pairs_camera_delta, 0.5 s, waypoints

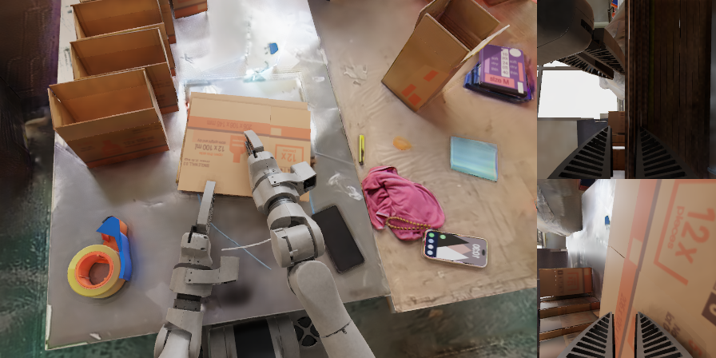R -47 -96 886, -30 -63 72, 6 74 67, 22. L -135 25 850, 13 -93 35, -9 34 93, 24. Camera 903, 9 -37 -92

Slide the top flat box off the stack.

R: position x=-3 y=+19 z=-6 rotation rx=-0.4 ry=+0.1 rz=+0.2 grip=+2 | L: position x=+0 y=+0 z=+1 rotation rx=+0.0 ry=+0.0 rz=-0.1 grip=-1
